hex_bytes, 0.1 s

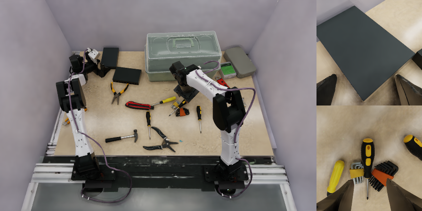R 148 890 533, 27 93 26, 69 0 -72, 49. L -338 954 810, 61 26 75, 77 5 -64, 92. Camera 975, 1 88 48, 100 -1 0

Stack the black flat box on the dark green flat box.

80080080080080080075E8517B581B851824851000
